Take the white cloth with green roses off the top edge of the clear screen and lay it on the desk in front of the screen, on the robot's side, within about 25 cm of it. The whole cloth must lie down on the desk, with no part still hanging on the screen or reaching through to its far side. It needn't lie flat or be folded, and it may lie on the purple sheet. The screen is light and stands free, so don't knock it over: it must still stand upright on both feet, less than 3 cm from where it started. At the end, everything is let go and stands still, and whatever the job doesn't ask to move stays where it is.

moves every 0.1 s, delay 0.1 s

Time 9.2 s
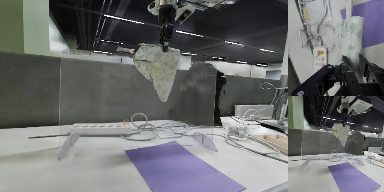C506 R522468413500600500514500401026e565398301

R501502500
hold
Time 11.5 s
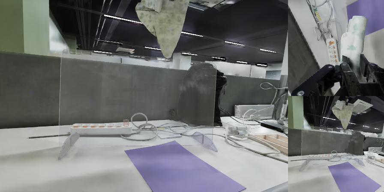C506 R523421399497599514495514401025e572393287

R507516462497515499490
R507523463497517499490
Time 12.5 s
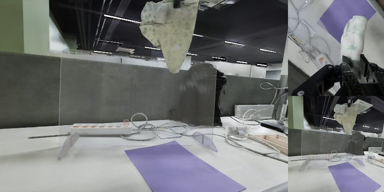C506 R526440379500600501457501410025e580390273

R502546482501519501490
R502547483502519501490
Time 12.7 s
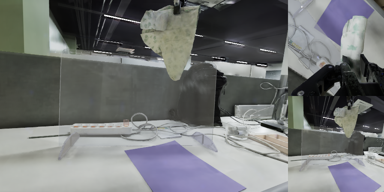C506 R527446377501600500449500414025e581390271

R502544484502518501490
R502546484502519501490
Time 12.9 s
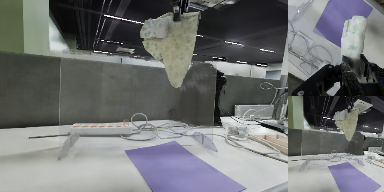C506 R527454375502600499440500420025e581390269

R501548485502520501490
R501547486503519501490
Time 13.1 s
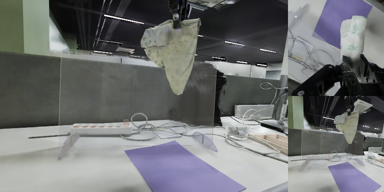C506 R527458373502600498435500424025e582390268

R500549486502519502490
R500550486502520502490
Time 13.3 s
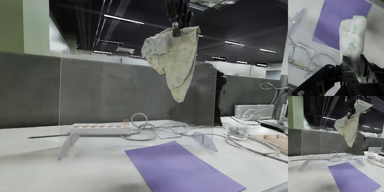C506 R527465372502600498428500430025e582390267

R500547487502520502490
R500548488503519501490
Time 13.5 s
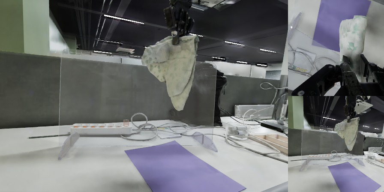C506 R528472371502600498422500437025e582390266

R498549488503518501490
R497550488503517500490
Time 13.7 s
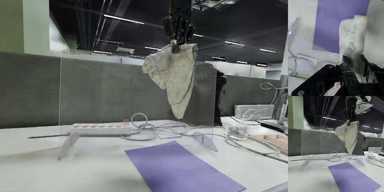C506 R528479370502600498417501444025e582390266

R495552489503517500490
R493553490503517499490
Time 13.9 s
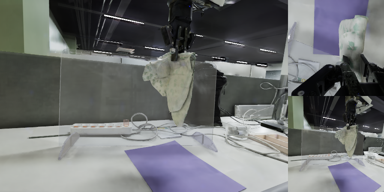C506 R527485368503600498413501451025e581390266

R493551492503516499490
R491551493503516499490
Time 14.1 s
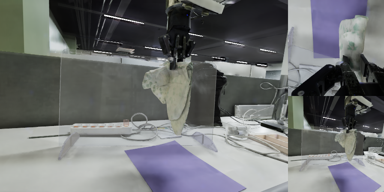C506 R526493367503600498409502458024e580390267

R491551494503516499490
R492545494503514499490
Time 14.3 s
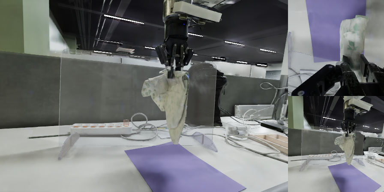C506 R525500366504600498406503465024e578390269

R490545495503513498490
R489546496503513497490
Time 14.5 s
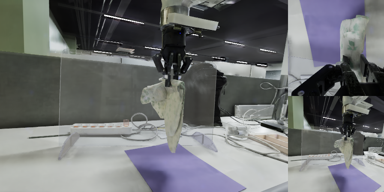C506 R523506365504600498404503471024e576390272

R490539497503511497490
R487541498503508495490
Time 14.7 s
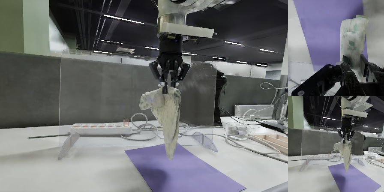C506 R521512364505600498403504477024e574391275

R484541498504505494490
R482539498504503493490
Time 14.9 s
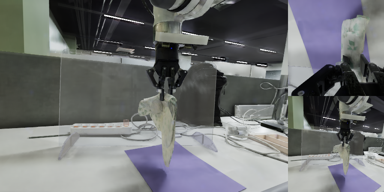C506 R519517364507600498402507481024e572391279

R476539498504502493490
R471539498503502493490
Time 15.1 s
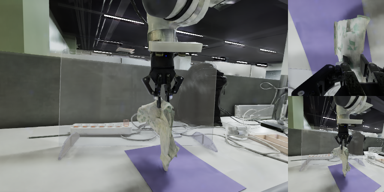C506 R517523363511599499402510483024e569392282

R472533499503502495490
R469535499503502494490
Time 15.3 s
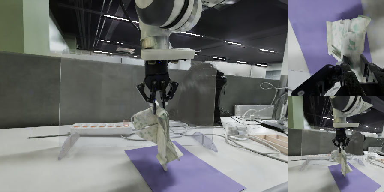C506 R514528362514599500402514484024e566393287

R468536499503501494490
R469534499503501494490
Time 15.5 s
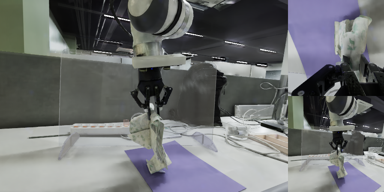C506 R510532362517599500403517485024e563395291

R467536498503501494490
R467538498503500493490
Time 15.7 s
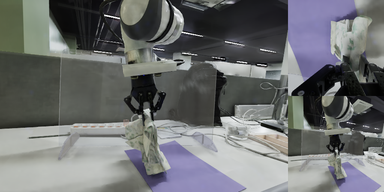C506 R506537361520598501403520485024e559398296

R470534498503500493490
R469535497502500492490
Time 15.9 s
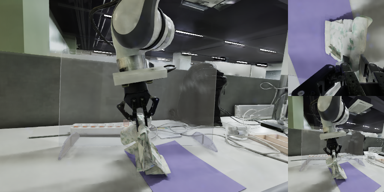C506 R501542361523597502404523486024e555401300

R468535497502500491490
R472531498502500492490
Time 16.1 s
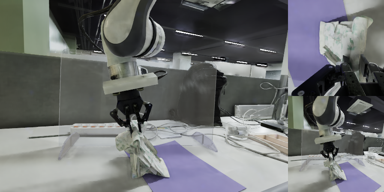C506 R497547360526597502404526486024e550404303

R469531498503500491490
R468532498503500490490
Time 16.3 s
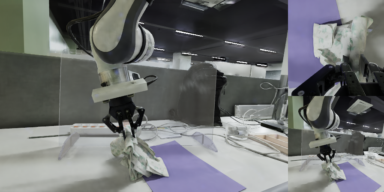C506 R492551359529596502405529486024e546408306

R472527499503500491490
R472525499503500492490
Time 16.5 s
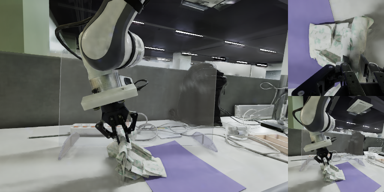C506 R488555359533594502407533486024e541412309

R475521500503500493490
R478518501503499494490
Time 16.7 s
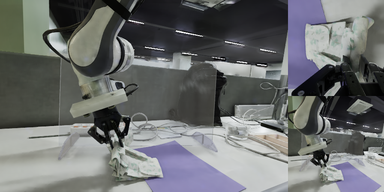C506 R484558358536593502408536486024e537416310

R481515501503499494490
R487511502503499495490
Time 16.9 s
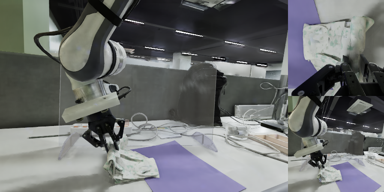C506 R480561358538593503408538486024e534419311

R489509502503500496490
R491508501503500496490
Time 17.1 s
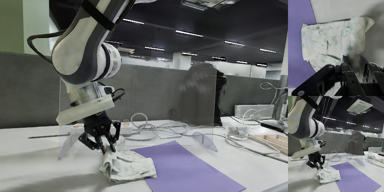C506 R478562357539592503409539486024e532422312

R492507501503499496490
R491507500503499496490
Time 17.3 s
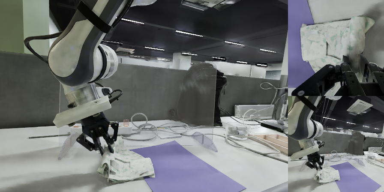C506 R477563358540591503409540487024e530424312

R491506499503499497490
R491506499503499497490
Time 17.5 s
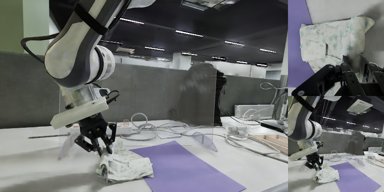C506 R476564358541591503410541486024e529425312

R494505499503499497490
R496504500503499497490
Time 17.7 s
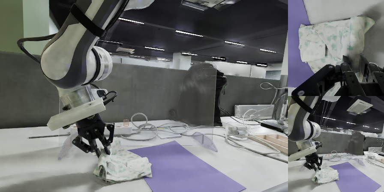C506 R474564357542591503410542486024e528426312

R499503500503499498490
R500502501503499498490
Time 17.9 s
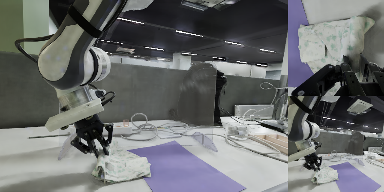C506 R473565357542591503410542486024e527427313

R501502500503499498490
R501501500503499498490
